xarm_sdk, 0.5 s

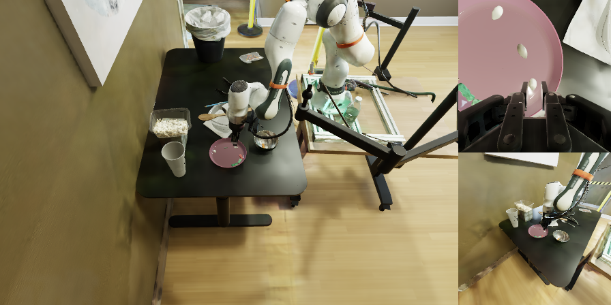R 470 264 41, 1 3 -100, -15 -99 -3, 20. Camera 464 1075 1037, 3 -60 -80, -100 -5 0
arm.set_servo_cartesian([470.2, 264.1, 41.2, -178.4, -0.5, -8.8])
arm.set_gripper_position(194)

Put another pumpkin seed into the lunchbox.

arm.set_servo_cartesian([470.9, 266.1, 20.0, -177.9, -0.8, -10.0])
arm.set_gripper_position(201)
